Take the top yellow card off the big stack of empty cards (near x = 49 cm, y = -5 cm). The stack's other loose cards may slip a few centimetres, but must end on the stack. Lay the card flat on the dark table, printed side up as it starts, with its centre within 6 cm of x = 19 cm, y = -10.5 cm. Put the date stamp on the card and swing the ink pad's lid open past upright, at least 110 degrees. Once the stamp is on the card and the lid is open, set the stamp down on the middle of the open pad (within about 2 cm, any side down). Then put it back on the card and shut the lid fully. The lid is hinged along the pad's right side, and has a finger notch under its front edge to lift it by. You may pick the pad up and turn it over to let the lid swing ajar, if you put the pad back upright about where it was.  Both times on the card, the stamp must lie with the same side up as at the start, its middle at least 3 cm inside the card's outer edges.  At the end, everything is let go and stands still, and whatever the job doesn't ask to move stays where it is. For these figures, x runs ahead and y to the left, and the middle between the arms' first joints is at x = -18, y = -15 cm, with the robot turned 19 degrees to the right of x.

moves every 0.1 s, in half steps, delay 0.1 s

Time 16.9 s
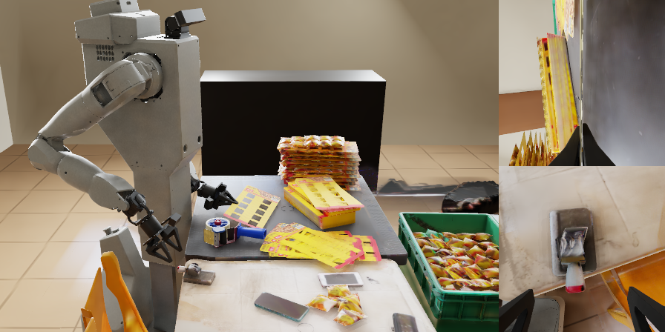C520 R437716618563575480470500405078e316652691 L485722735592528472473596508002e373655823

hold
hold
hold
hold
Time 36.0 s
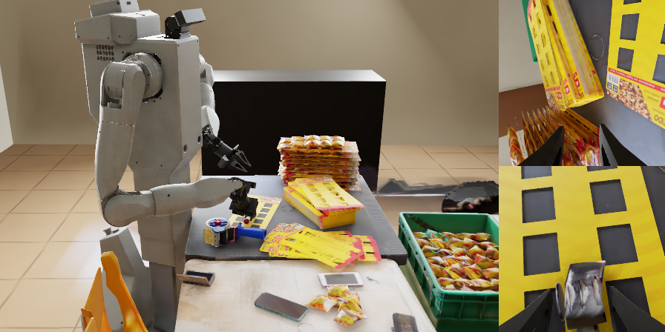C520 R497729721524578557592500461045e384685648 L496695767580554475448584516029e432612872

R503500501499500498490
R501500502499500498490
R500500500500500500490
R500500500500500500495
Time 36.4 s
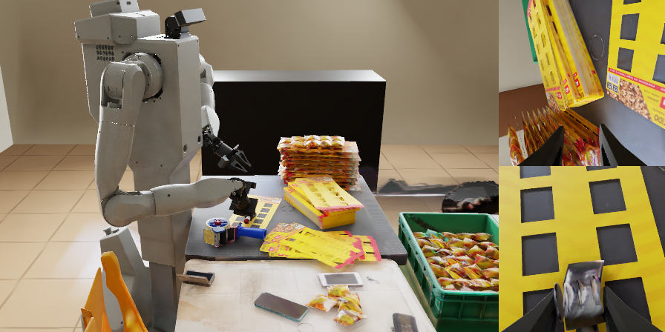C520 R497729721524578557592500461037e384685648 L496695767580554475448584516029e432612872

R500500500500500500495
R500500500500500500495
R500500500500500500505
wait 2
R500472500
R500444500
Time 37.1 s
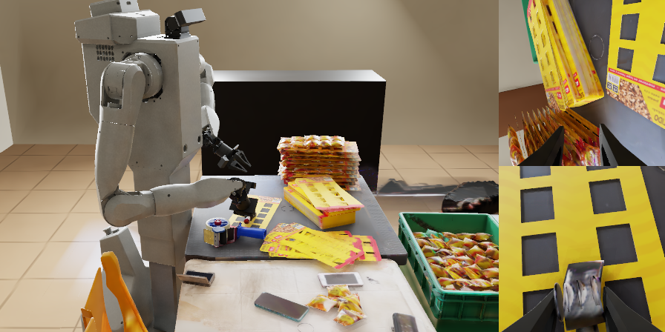C520 R497729721524579557592500461037e384685648 L496695767580554475448584516029e432612872

R499402492516504492500
R504376482529506485500
R492410424523524487500
R475456388512536493500e389482506
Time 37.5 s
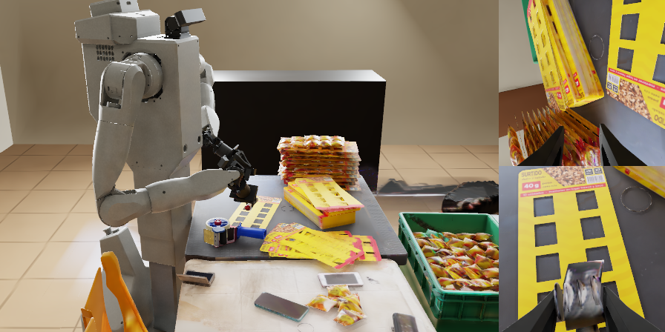C520 R498710718531570564590499457037e379685647 L496695767580554475448584516029e432612872

R462490365504546499500e374476516
R459500355503550501500e376472521
R458498347503552501500e380468528
R456500337501554502500e388466536
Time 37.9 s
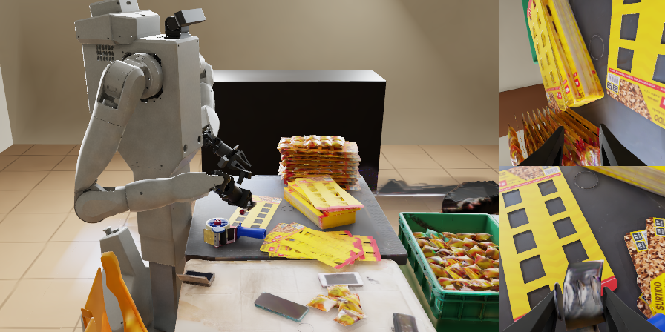C520 R495707695549567556576499435037e362681649 L496695767580554475448584516029e432612872

R448502338501556504500e392464549
R441502343503556503500e400464559
R434502354503556501500e409464571
R430502359503554501500e422464577
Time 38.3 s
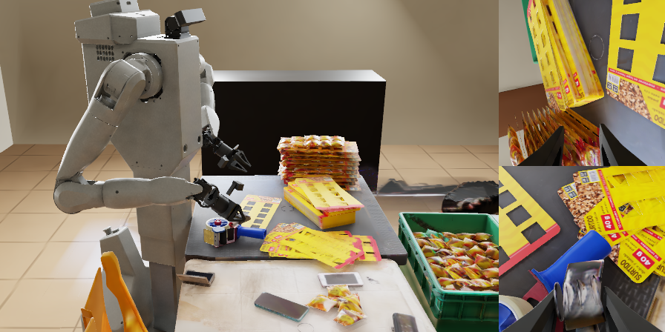C520 R488707665565567536550498413037e345676656 L496695767580554475448584516029e432612872

R425502370503552501500
R428502382503548501500
R432500393504544499500
R434496388502546499500
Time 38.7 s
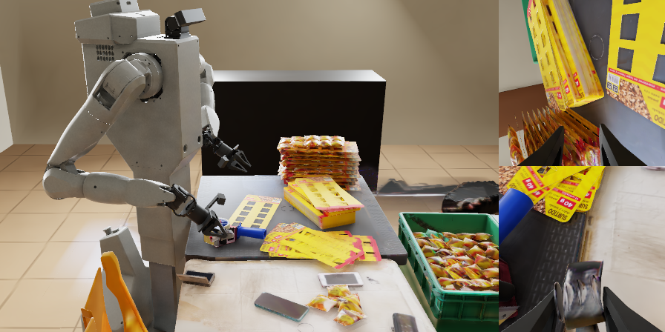C520 R474708638573568511516499401037e334670670 L496695767580554475448584516029e432612872

R433512386501546504500
R436528393503542509500
R455562427504530518500
R474588456505518526500
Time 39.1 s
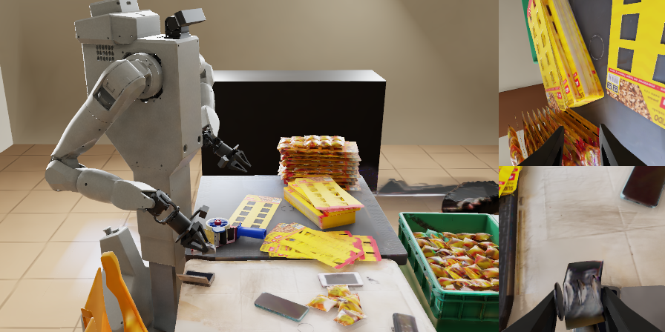C520 R461711616570571489486499401037e333669681 L496695767580554475448584516029e432612872

R500574487505506519500
R507548491502500510500
R506528494
R505526496e513508506
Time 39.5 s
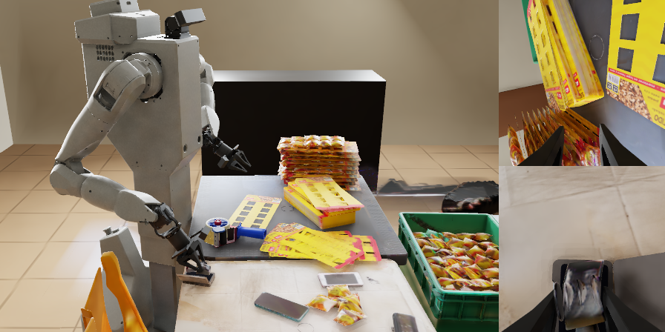C520 R459725613560579489481500402037e337671680 L496695767580554475448584516029e432612872

R506518498e515506512
R506514500
R506506500
R504502499
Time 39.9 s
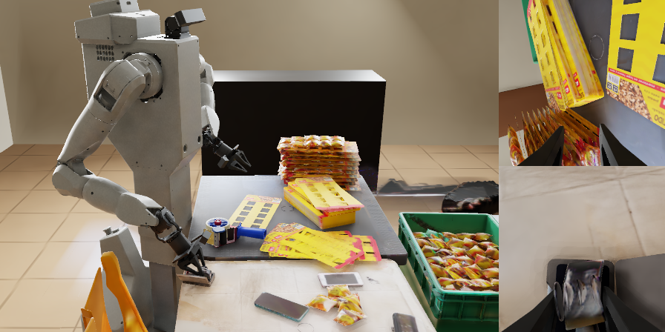C520 R459728612560579488482499402037e339672681 L496695767580554475448584516029e432612872

hold
hold
R502500499500500500517
R502500499500500500517
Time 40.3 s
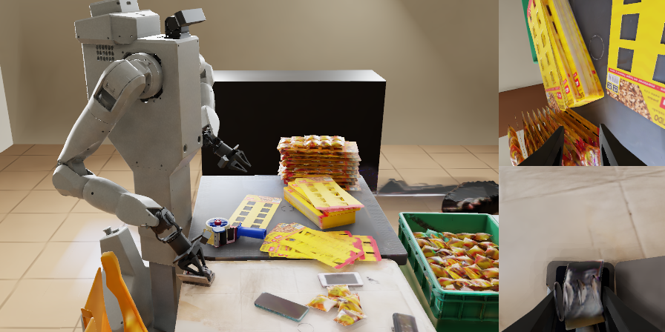C520 R460728612561579488482499402040e339672681 L496695767580554475448584516029e432612872

R502500499500500500512
R502498499
hold
hold
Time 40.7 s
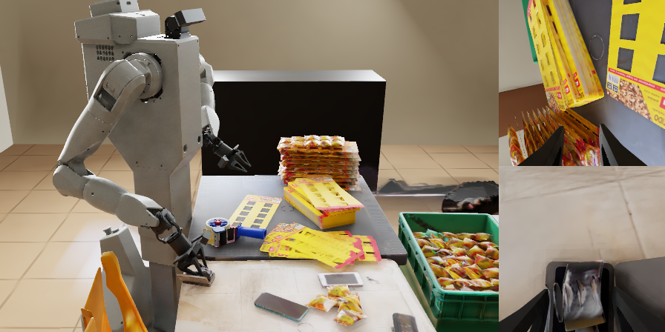C520 R460729612561579488482499402053e339673681 L496695767580554475448584516029e432612872

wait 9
R498500501500502500495
R497500499500502500495
R500500500500500500490
R500502500500500500490
R500500500500500500490
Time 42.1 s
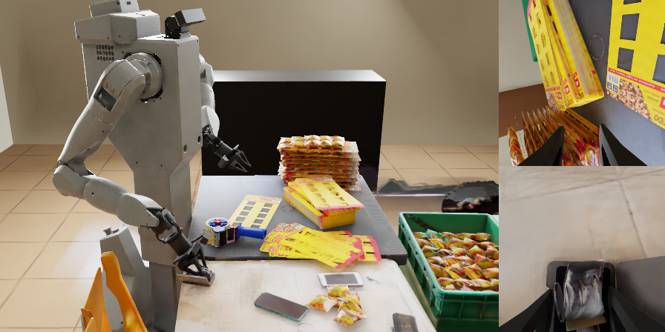C520 R460729612560579488481500402043e339673681 L496695767580554475448584516029e432612872

R500500500500500500490
R500500500500500500490
R500500500500500500495
R500500500500500500495
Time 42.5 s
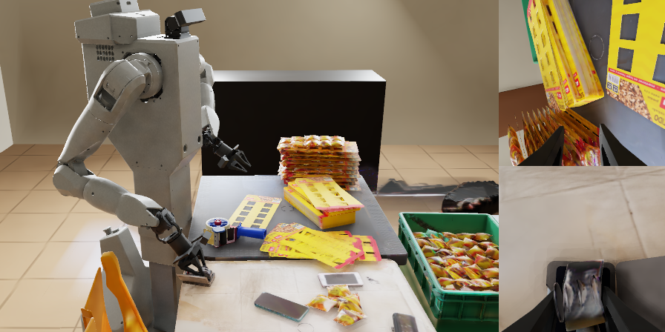C520 R460729612560579488481500402037e339673681 L496695767580554475448584516029e432612872

R500472500499500498495
R502444499499500498505
R509402507496496482500
R512380517493492469500
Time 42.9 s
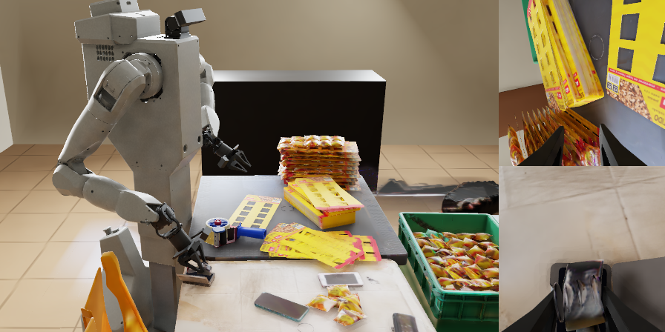C520 R460722612562578488481500402037e338672682 L496695767580554475448584516029e432612872

R529410562497476474500
R546452605499464485500
R565480628502454493500
R567488616497454497500
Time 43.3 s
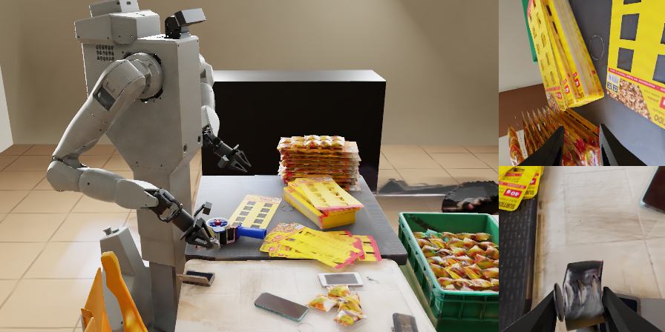C520 R467708627574568500499501400037e334669681 L496695767580554475448584516029e432612872

R569492614497452499500
R571490615497452499500
R566492612497452497500
R563494616497452497500
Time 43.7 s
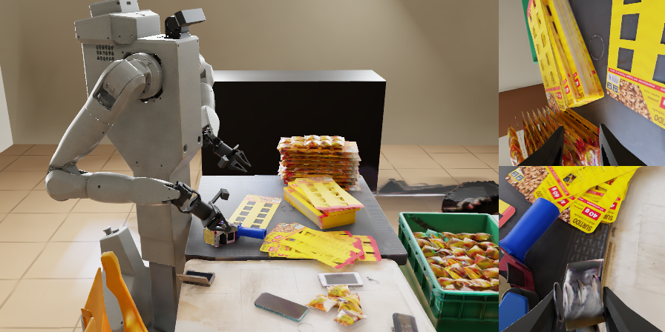C520 R480707653570567524532501405037e337672668 L496695767580554475448584516029e432612872

R556496620497452499500
R552494621497454499500
R544492622499454496500
R540492622499454496500
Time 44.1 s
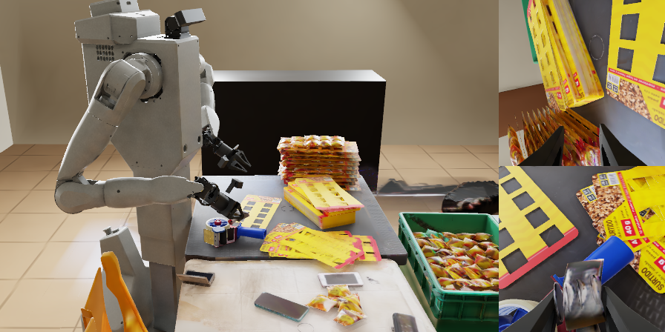C520 R489707679558567546561501421037e349677655 L496695767580554475448584516029e432612872

R535494626499454498500
R535494626499454496500
R533508626493454498500
R532524624490454502500
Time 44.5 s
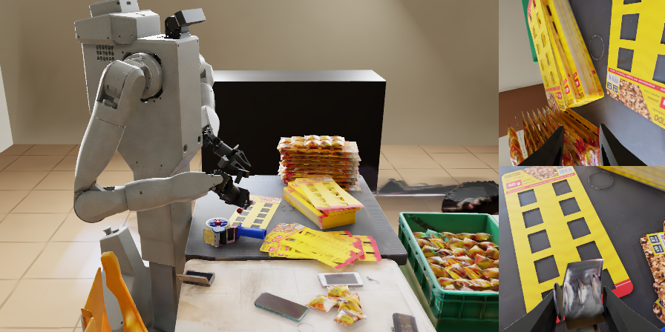C520 R493708705540567562583501444037e365682649 L496695767580554475448584516029e432612872

R528556590481468507500e600520506
R525582557476478509500e583514513
R519572523481492507500
R510550503491500503500
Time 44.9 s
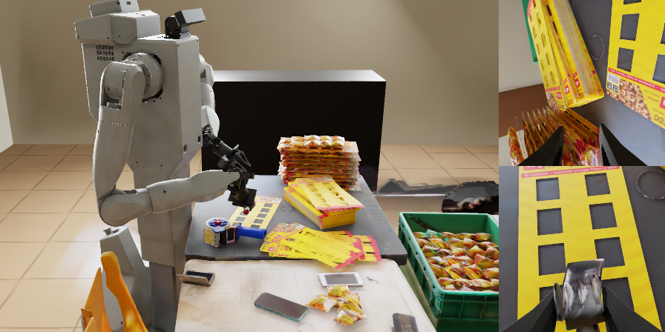C520 R496720721525577559593500462037e382685649 L496695767580554475448584516029e432612872

R503536497
R500530500
R499522503
R498518505
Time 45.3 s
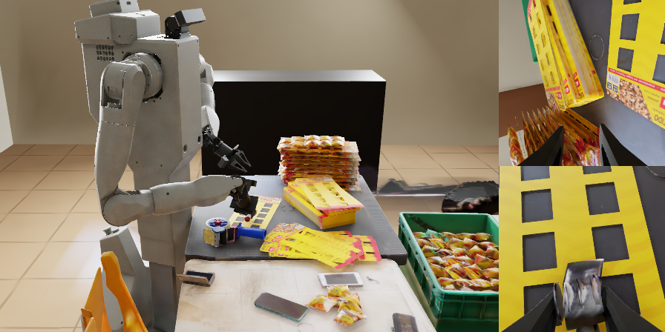C520 R497727720524579556592499462037e383686650 L496695767580554475448584516029e432612872

R498508505
R499502504
Re498502511
Re498502511
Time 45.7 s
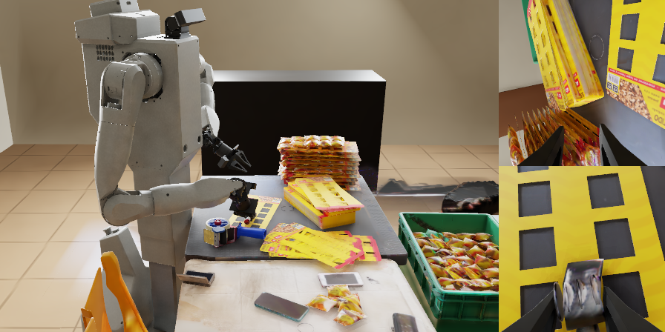C520 R497729720524579556592500462037e383686651 L496695767580554475448584516029e432612872

R499498504
R498498505
hold
hold
R498500501500498500533
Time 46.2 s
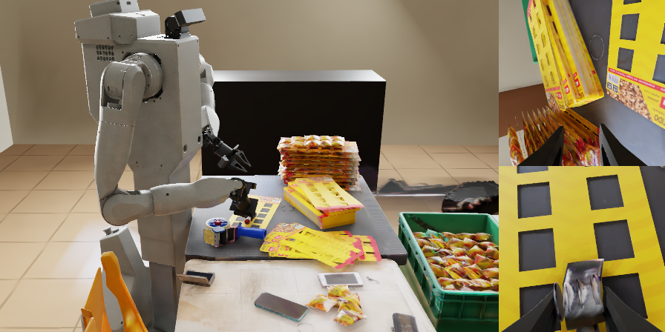C520 R497729720524579556592499462037e382686652 L496695767580554475448584516029e432612872

R501500502500498500533
R502500499500500500522
hold
hold
